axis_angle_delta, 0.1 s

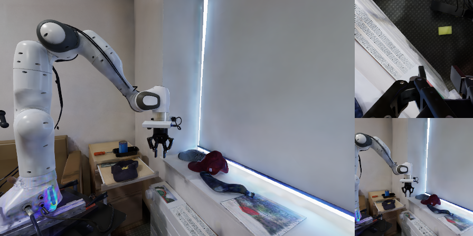R 333 376 181, 7 -11 -99, -96 -27 -4, 42. Camera 771 -298 476, -45 88 -12, 89 46 2

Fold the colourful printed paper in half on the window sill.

position: 9.5 0.1 -2.6; rotation: 0.21 -0.03 0.98 9.3; gripper: 4.2
